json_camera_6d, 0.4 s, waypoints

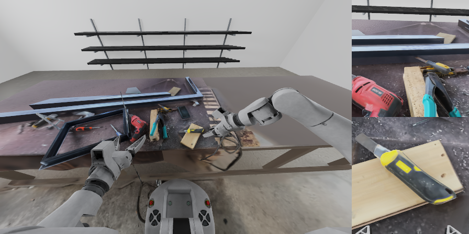R 213 101 648, -28 37 89, 75 -49 44, 66. L -224 105 501, 1 -39 92, 100 -3 -3, 119. Base. Camera 653, 0 -71 -70
{"right": {"position": [0.213, 0.101, 0.648], "rotation": [-0.592, -0.794, 0.139, 0.754, -0.486, 0.442], "gripper": 0.066}, "left": {"position": [-0.224, 0.105, 0.501], "rotation": [-0.038, -0.918, -0.394, 0.999, -0.029, -0.029], "gripper": 0.119}, "base": [0.000, 0.000, 0.000]}

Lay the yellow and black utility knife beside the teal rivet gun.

{"right": {"position": [0.211, 0.086, 0.667], "rotation": [-0.658, -0.735, 0.164, 0.702, -0.521, 0.485], "gripper": 0.066}, "left": {"position": [-0.224, 0.105, 0.502], "rotation": [-0.038, -0.918, -0.394, 0.999, -0.029, -0.029], "gripper": 0.119}, "base": [0.000, 0.000, 0.000]}
